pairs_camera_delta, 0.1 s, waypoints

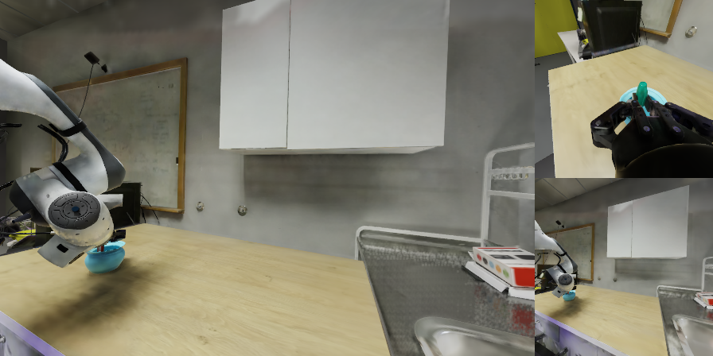R -536 205 603, -52 43 74, 82 3 56, 19. Camera 325, 3 -100 -1

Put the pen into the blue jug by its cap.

position x=+6 y=+6 z=+12 rotation rx=+2.0 ry=+0.2 rz=+0.3 grip=-18
